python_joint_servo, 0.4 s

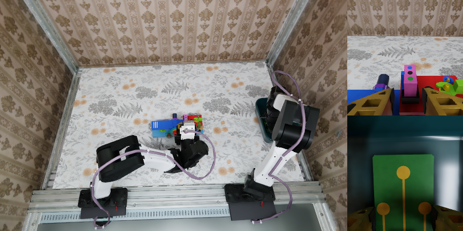R joints -24 110 66 -39 19 64, 305 -485 19, -3 -34 -94, -100 -4 5, 53. L joints -76 115 57 30 -71 -28, 276 -53 129, 99 1 -16, 1 -100 3, 29. Camera -138 -9 939, 49 1 -87, -3 -100 -2
right.servo_j([-0.418, 1.917, 1.143, -0.687, 0.329, 1.124])
right.gripper.move(0.053)
left.servo_j([-1.325, 1.999, 0.987, 0.522, -1.243, -0.494])
left.gripper.move(0.029)

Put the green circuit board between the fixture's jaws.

right.servo_j([-0.409, 1.784, 1.280, -0.880, 0.305, 1.034])
right.gripper.move(0.040)
left.gripper.move(0.028)
